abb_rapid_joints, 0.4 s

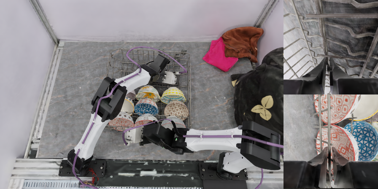R joints 73 86 42 2 16 -32, 164 36 90, 46 62 -64, 84 -6 54, 11. L joints -38 140 109 -25 -13 67, 506 1 28, 57 -17 -80, -79 13 -60, 6. Camera -143 26 978, 48 2 -88, 2 -100 -2
T_ROB_R: MoveAbsJ [73.2,85.6,41.9,2.0,15.9,-31.6], vmax, fine, tool0;
T_ROB_R: g_MoveTo 10.6;
T_ROB_L: MoveAbsJ [-38.2,140.1,109.5,-24.8,-12.8,66.5], vmax, fine, tool0;
T_ROB_L: g_MoveTo 5.9;

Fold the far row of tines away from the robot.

T_ROB_R: MoveAbsJ [73.3,85.7,41.9,2.0,15.4,-31.5], vmax, fine, tool0;
T_ROB_R: g_MoveTo 0.0;
T_ROB_L: MoveAbsJ [-38.4,141.8,107.5,-23.7,-15.1,68.4], vmax, fine, tool0;
T_ROB_L: g_MoveTo 0.0;
